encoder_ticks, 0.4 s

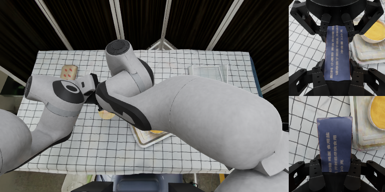R joints 13 21 20 -115 -7 133 63, 500 70 146, -4 1 -100, -94 -33 3, 45. L joints -19 0 15 -146 -67 143 78, 476 140 161, 22 -57 -79, -94 -35 0, 45. Camera 219 -12 833, 37 0 -93, 2 -100 1
2196,2284,2274,734,1965,3565,2765,45,1834,2045,2215,387,1281,3673,2931,45

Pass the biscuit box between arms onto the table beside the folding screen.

2199,2282,2274,737,1961,3558,2764,85,1834,2045,2215,388,1281,3675,2928,45
